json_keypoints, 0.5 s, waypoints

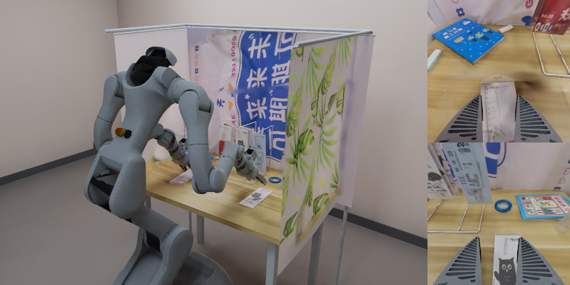R 489 -182 67, 73 7 -68, 9 -100 0, 78. L 434 240 18, 61 9 -79, 15 -99 0, 70. Camera -992 -1146 915, 72 61 -34, 65 -76 0
{"right": {"points": [401.7, -190.1, 148.3, 484.6, -133.1, 66.8, 493.6, -230.2, 66.3]}, "left": {"points": [361.1, 229.3, 112.8, 441.2, 195.9, 18.6, 427.6, 284.5, 18.2]}}

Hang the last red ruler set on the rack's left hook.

{"right": {"points": [411.2, -213.5, 124.2, 483.0, -156.6, 32.3, 492.5, -255.0, 32.0]}, "left": {"points": [376.0, 195.2, 131.7, 454.1, 161.6, 36.9, 444.0, 246.5, 37.0]}}
